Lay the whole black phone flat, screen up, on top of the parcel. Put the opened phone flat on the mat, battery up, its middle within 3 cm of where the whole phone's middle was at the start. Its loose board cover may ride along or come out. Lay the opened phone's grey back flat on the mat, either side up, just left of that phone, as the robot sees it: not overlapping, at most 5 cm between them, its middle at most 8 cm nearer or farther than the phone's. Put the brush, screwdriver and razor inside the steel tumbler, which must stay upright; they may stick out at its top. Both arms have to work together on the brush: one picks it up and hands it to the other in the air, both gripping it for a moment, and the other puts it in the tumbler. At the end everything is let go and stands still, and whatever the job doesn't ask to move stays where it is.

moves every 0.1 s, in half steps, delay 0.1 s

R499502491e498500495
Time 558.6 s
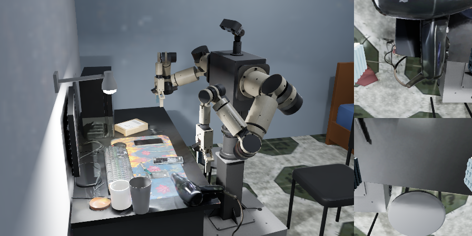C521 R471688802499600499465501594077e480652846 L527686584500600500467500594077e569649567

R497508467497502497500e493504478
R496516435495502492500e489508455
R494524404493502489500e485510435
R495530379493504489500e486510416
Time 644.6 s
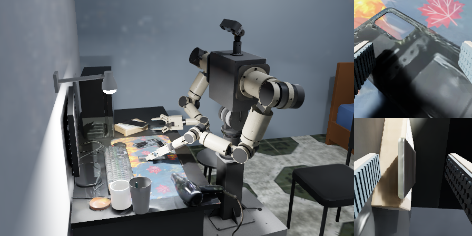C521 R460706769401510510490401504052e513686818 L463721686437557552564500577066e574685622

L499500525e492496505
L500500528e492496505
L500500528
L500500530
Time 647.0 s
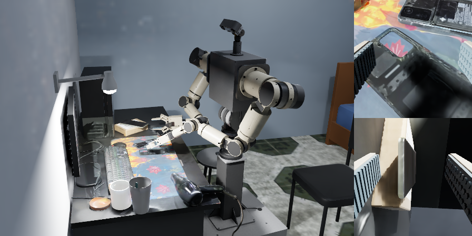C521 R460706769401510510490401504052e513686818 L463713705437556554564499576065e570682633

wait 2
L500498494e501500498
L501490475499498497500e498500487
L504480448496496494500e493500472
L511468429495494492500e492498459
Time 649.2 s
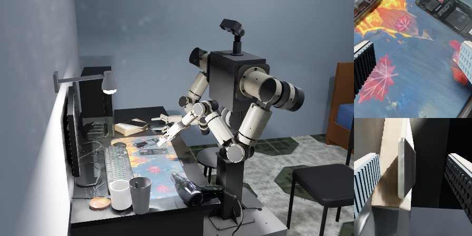C521 R460706769401510510490401504052e513686818 L481692666447572545564500577065e565677607

hold
hold
hold
hold
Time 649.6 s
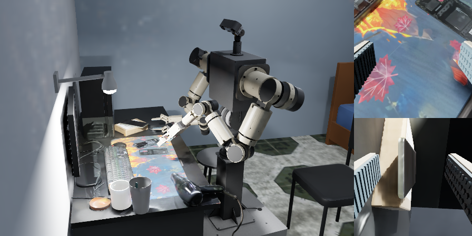C521 R460706769401510510490401504052e513686818 L481692666447572545564500577065e565677607

hold
hold
hold
hold
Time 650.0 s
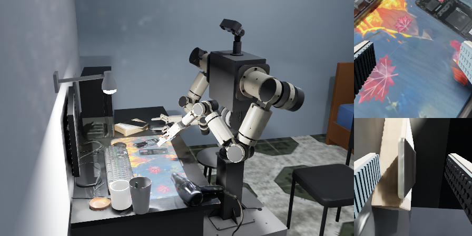C521 R460706769401510510490401504052e513686818 L481692666447572545564500577065e565677607

done
